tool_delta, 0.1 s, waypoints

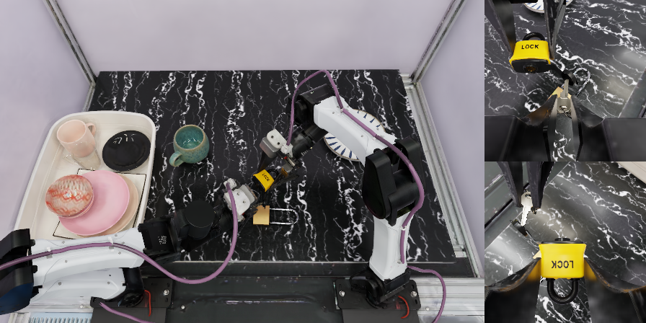R 45 785 421, -73 47 -50, -61 -11 79, 47. L 8 781 342, 77 28 57, 57 10 -82, 18. Camera 962, -2 86 51, 100 2 0

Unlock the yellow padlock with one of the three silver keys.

R500499500501500499456 L503505509501501499482
